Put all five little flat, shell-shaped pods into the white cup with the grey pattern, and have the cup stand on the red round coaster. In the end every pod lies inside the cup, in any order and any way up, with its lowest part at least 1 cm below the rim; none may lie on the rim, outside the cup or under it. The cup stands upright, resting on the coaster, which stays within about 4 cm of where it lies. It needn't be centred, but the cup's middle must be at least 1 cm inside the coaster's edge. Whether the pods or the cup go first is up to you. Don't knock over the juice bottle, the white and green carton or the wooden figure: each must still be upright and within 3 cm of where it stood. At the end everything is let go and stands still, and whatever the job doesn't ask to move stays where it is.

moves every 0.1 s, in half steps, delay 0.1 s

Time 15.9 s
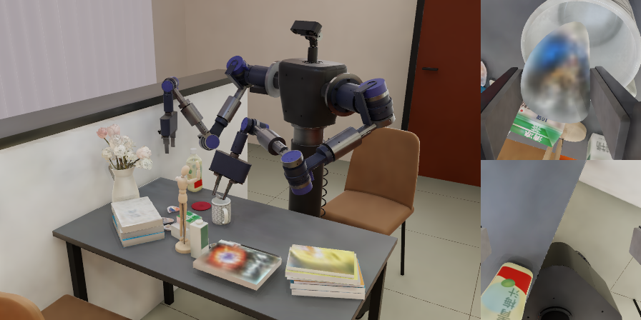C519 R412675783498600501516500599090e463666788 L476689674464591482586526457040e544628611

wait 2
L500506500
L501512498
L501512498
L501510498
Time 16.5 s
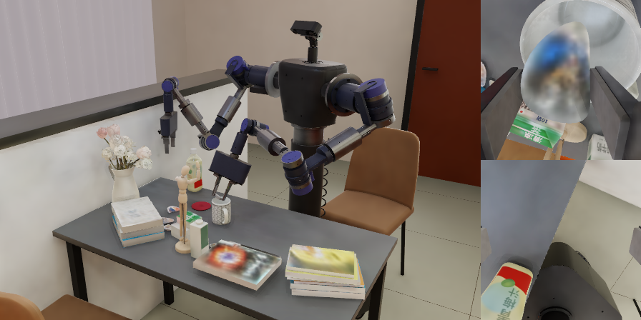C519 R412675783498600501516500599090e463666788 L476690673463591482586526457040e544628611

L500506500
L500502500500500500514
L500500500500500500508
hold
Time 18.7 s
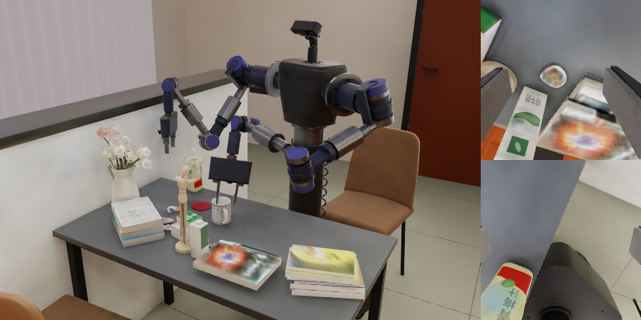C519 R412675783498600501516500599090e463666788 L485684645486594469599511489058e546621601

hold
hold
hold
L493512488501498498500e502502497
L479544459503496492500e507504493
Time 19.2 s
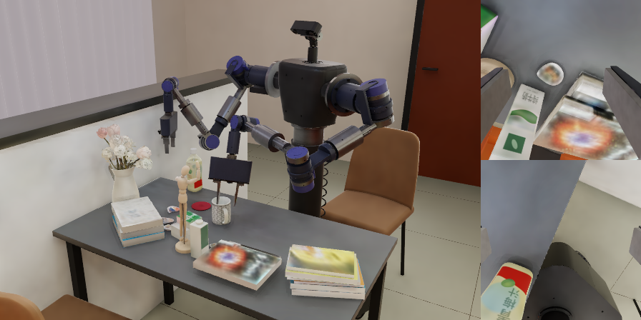C519 R412675783498600501516500599090e463666788 L485684644487594469599510490058e546621600

L465574426504494486500e511504488
L462588402504490486500e511504488
L468580401502490489500e511504488
L481552427502492494500e507504493
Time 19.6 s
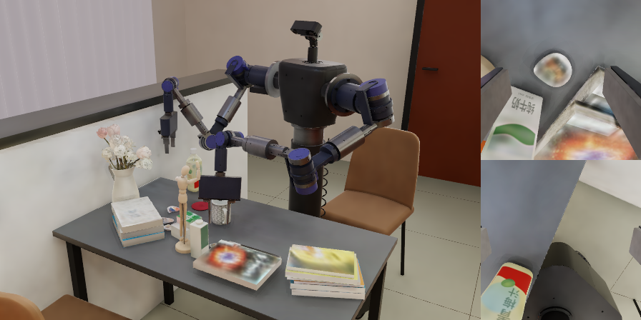C519 R412675783498600501516500599090e463666788 L478699629497596471600502494058e548621599

L494520469e503502495
L499504494
hold
hold
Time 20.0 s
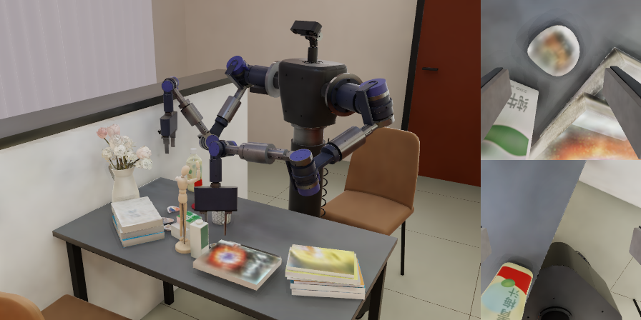C519 R412675783498600501516500599090e463666788 L476704622499596471600500498058e549622598

hold
L497516498e502508504
L494544491e505524511
L497550491e507528512
L499526497e503514507
L500506500
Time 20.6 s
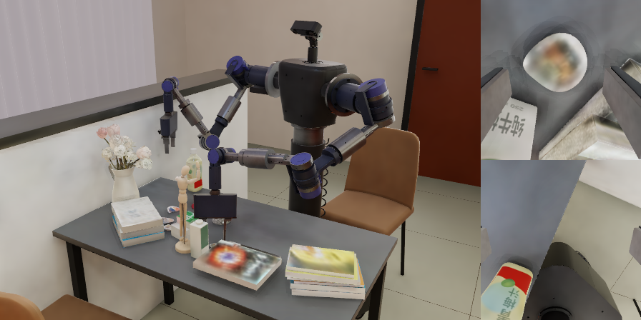C519 R412675783498600501516500599090e463666788 L476711621500596472600500498058e550626599

hold
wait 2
L499508497
L499516497
L499518497
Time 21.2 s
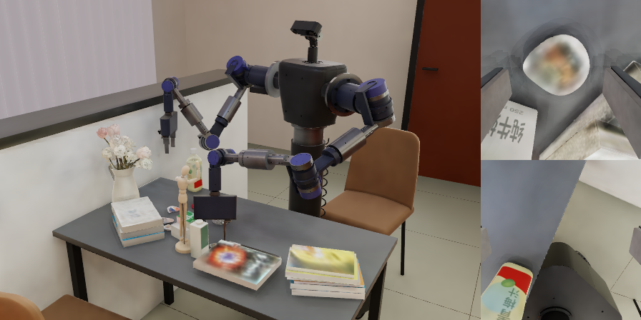C519 R412675783498600501516500599090e463666788 L475712620499596472600500498058e550626599

L501518498
L501516498
L500508500
L500502500500500500495
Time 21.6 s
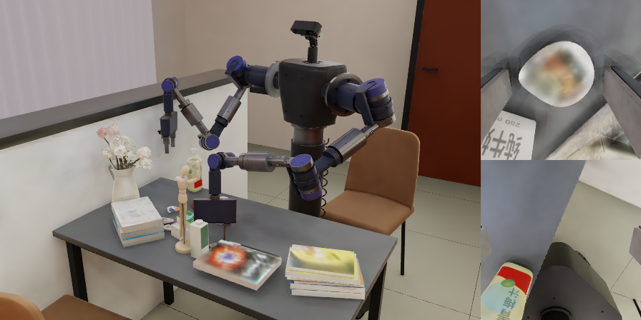C519 R412675783498600501516500599090e463666788 L475715620499596472600500498058e550627600

L500502500500500500495
L500500500500502500491
L500500500500502500491
L501502498500500500491
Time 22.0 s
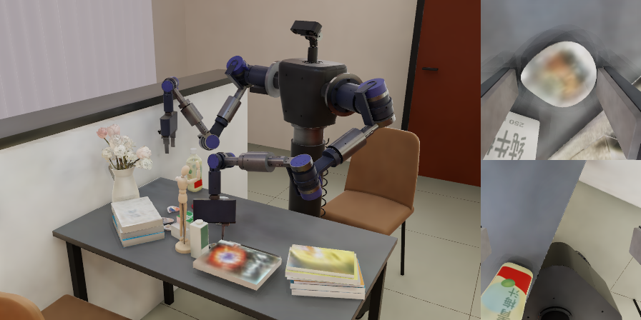C519 R412675783498600501516500599090e463666788 L475715620498596472600501497048e550627600

L500502500500500500491
L502500501501500498491
L502500501501500498495
L500500500500500500495
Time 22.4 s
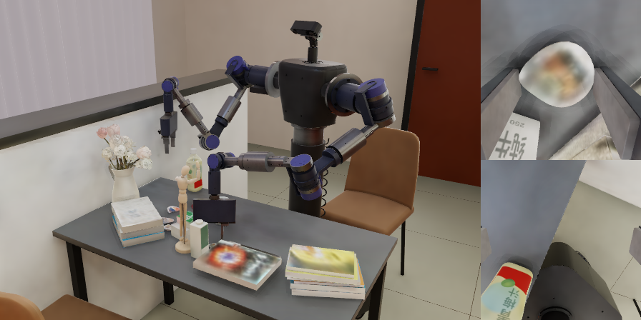C519 R412675783498600501516500599090e463666788 L475715620499596472600501497046e550627600

L502488501500500500495
L502476504500500500506
L499472504
L498470503
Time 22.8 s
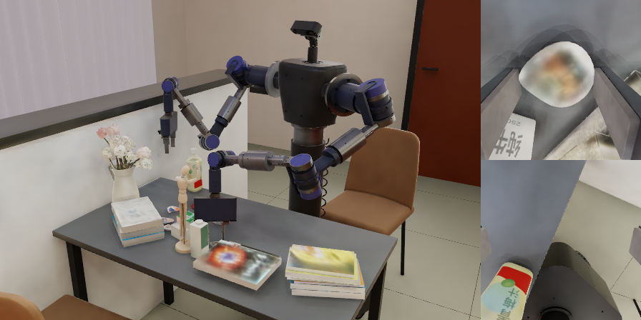C519 R412675783498600501516500599090e463666788 L476713621500596472600499497046e550627600

L498478503
L497490501
hold
hold
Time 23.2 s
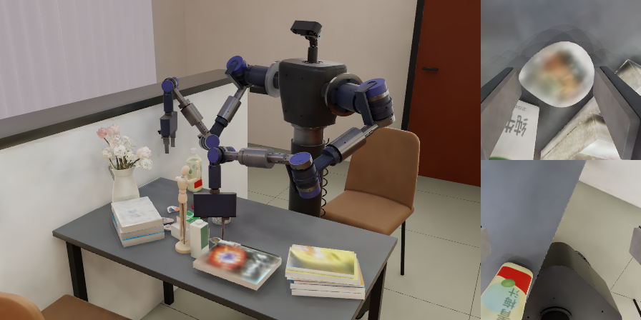C519 R412675783498600501516500599090e463666788 L476710621500596472600499497046e549625599

hold
L503488514506502499500e502494494
L516456552524502497500e505480479
L528416591541506496500e511464462
L537388607548510496500e513456456
L542386596544510496500e514460461
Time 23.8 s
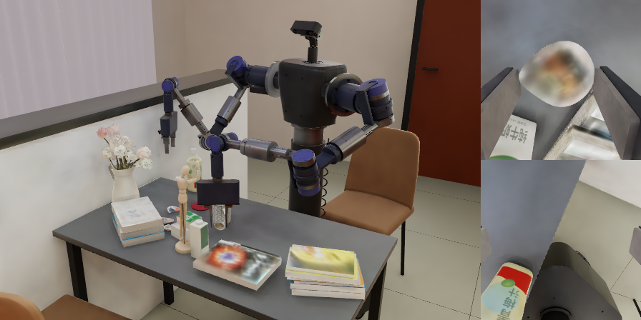C519 R412675783498600501516500599090e463666788 L480698636502600493600498494046e551621594

L531418562528508497500e511474473
L513466523510504499500e504488491
L503492502
L500500500
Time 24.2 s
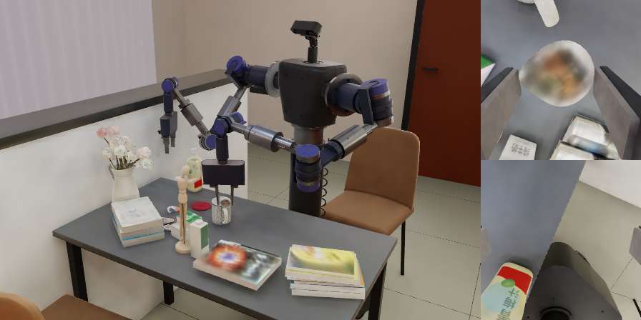C519 R412675783498600501516500599090e463666788 L485684646503599510599498489046e552616590

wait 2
L488502535507502500500e491518520
L466506615523502501500e474560567
L462510672536500500500e469590604
L480512648530500498500e480576590
